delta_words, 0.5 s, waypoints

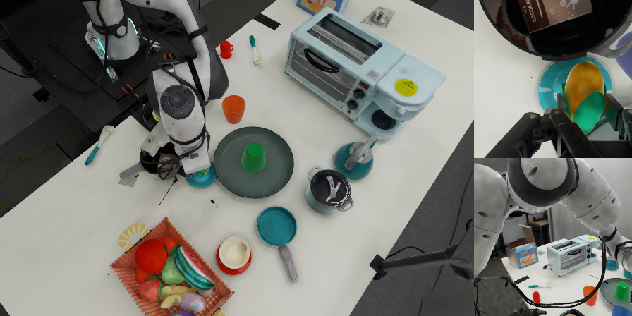R -113 817 391, 0 100 7, 45 -6 89, 45. Camera 880, 1 89 45, 100 -1 0

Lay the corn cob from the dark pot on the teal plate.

R right 6 down 27 near 7 tipnear 1 ccw 1 tipright 2 close 40
